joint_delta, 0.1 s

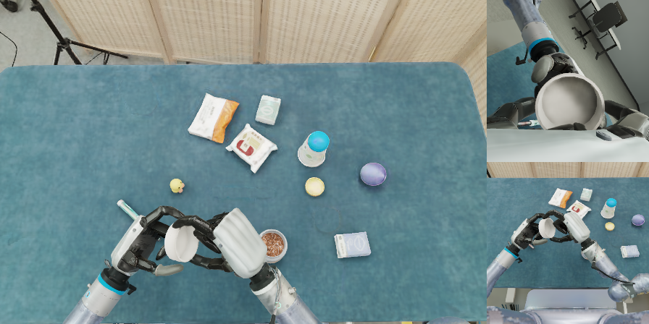R joints 38 -115 11 -77 -100 78 9, 312 79 242, -8 95 -29, 57 28 77, 67, tips -14 92 119, -32 148 130, -32 79 85, -47 75 75, -63 69 70. L joints -16 -102 -17 -70 119 73 -89, 313 91 238, -14 -89 43, 97 -4 23, 75, tips 4 83 126, 21 146 139, 27 74 102, 42 71 88, 56 65 74. Camera 219 -23 846, 37 1 -93, 1 -100 0

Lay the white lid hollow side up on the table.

R500500500500500500500455t500500500i500500500 L500500500500500500500510t500499501i500501500
